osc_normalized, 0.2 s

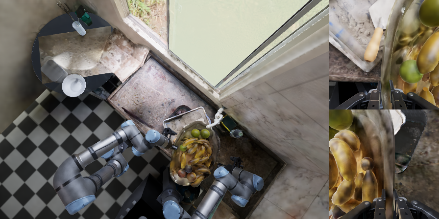R 442 -334 200, -21 50 -84, 30 -78 -55, 17. L 333 -45 200, 8 -54 -84, 34 -77 54, 18. Camera 381 89 1382, 10 9 -99, 66 -75 0

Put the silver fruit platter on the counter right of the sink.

[0.090, -0.223, -0.067, 0.000, 0.003, 0.093, 1.00, -0.019, -0.273, -0.072, -0.003, -0.005, 0.101, 1.00]
